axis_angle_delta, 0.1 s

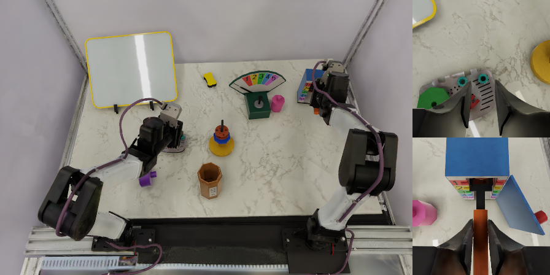R 484 -368 119, 83 -11 -54, -13 -99 0, 18. L 355 142 104, 82 -36 -45, -41 -91 -1, 30. Camera -165 11 963, 50 3 -87, 0 -100 -3

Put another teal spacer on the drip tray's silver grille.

right position: 0.1 0.0 0.3; rotation: 0.22 -0.97 0.06 0.6; gripper: 0.0
left position: -1.0 0.4 0.2; rotation: 0.42 0.91 0.00 0.7; gripper: 3.0
